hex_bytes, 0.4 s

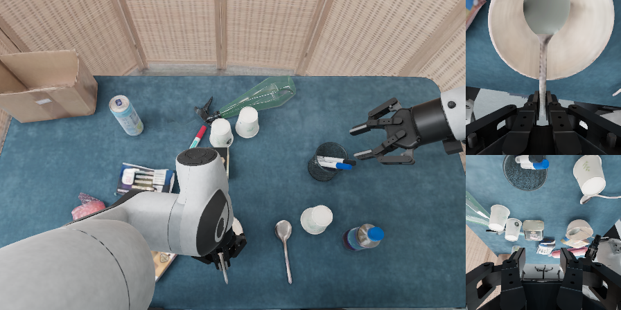R 276 575 255, -71 70 -1, 2 1 -100, 45. L -14 760 24, 12 86 -50, 97 0 23, 8. Camera 848, 1 93 37, 100 -1 0

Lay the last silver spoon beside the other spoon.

80080080080080080077776F8C0783827B0E86BFF5
